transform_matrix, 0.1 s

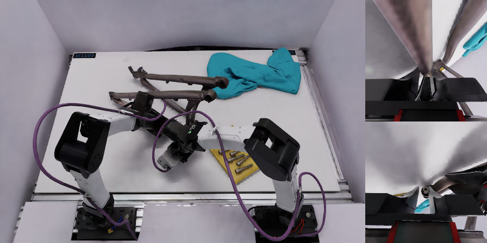R 283 20 28, 33 17 -93, 60 72 35, 29. L 335 88 28, 34 -44 -83, 66 -52 54, 28. Camera -176 24 953, 51 1 -86, 0 -100 -2
right matrix: -0.726 0.602 0.333 0.283 0.675 0.717 0.173 0.020 -0.135 0.350 -0.927 0.028; gripper: 0.029
left matrix: 0.669 0.661 0.339 0.335 0.734 -0.517 -0.440 0.088 -0.116 0.544 -0.831 0.028; gripper: 0.028

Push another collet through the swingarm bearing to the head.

right matrix: -0.731 0.597 0.331 0.282 0.672 0.714 0.195 0.024 -0.121 0.365 -0.923 0.031
left matrix: 0.665 0.662 0.345 0.340 0.739 -0.514 -0.437 0.091 -0.112 0.545 -0.831 0.030; gripper: 0.000
